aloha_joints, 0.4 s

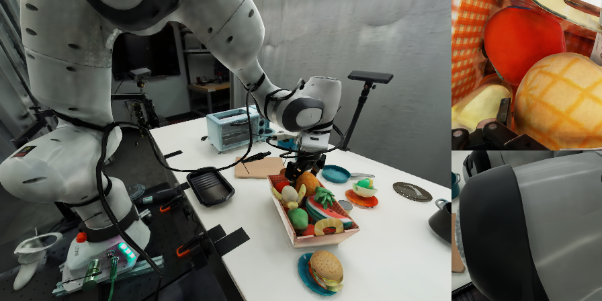R joints -27 22 8 -116 -5 138 84, 567 -199 109, -1 0 -100, 99 -16 -1, 88. Camera 109 -453 518, 45 75 -49, 84 -54 -5
[-0.477, 0.385, 0.146, -2.018, -0.090, 2.406, 1.462, 1.00]

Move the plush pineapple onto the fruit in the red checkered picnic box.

[-0.477, 0.375, 0.145, -2.027, -0.090, 2.406, 1.462, 1.00]
